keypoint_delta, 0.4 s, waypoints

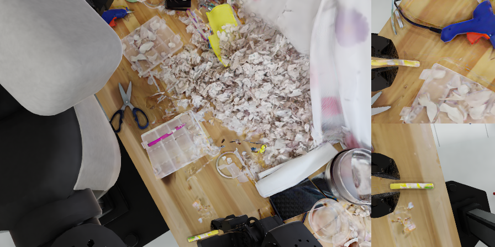R 84 911 -88, -33 94 -9, -26 0 96, 22. L -265 909 447, 2 100 1, 92 -2 -38, 11. Camera 943, 0 97 25, 100 0 0

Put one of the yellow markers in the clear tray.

R500500500502500496499500504 L544442435486500499513499501
